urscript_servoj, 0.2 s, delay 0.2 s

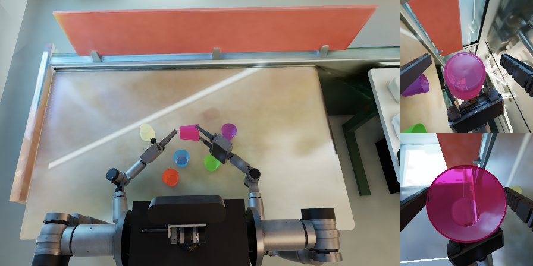R joints 95 -103 -86 -77 80 49 -6, 451 -37 236, 66 74 -6, -7 -1 -100, 78. L joints -79 -117 81 -93 -87 64 36, 450 70 240, 64 -73 23, -34 0 94, 80. Camera -23 -19 1367, 38 -2 -92, -3 -100 1
servoj([1.6576, -1.7926, -1.5002, -1.3384, 1.4025, 0.8583, -0.1098]) # right
rq_move(37) # right
servoj([-1.3870, -2.0401, 1.4062, -1.6145, -1.5241, 1.1108, 0.6333]) # left
rq_move(32) # left

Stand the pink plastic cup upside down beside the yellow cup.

servoj([1.6542, -1.7921, -1.4993, -1.3354, 1.4041, 0.8580, -0.1098]) # right
rq_move(67) # right
servoj([-1.3848, -2.0408, 1.4236, -1.6128, -1.5139, 1.1000, 0.6350]) # left
rq_move(33) # left
